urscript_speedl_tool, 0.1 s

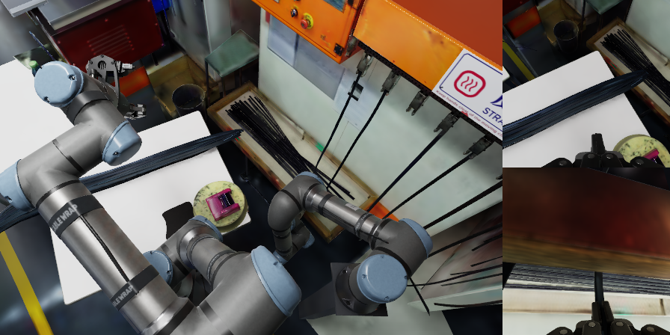R 320 1594 688, 47 54 70, -84 1 55, 6. L -319 648 519, 2 88 48, 100 -1 -3, 0. Camera 1172, 0 88 48, 100 0 0

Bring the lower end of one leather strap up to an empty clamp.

speedl(in_tool([-0.008, 0.001, -0.008, 0.00, 0.00, 0.00]), a=5) # right
rq_move(255) # right
speedl(in_tool([0.000, 0.000, 0.000, 0.00, 0.00, 0.00]), a=5) # left
rq_move(255) # left
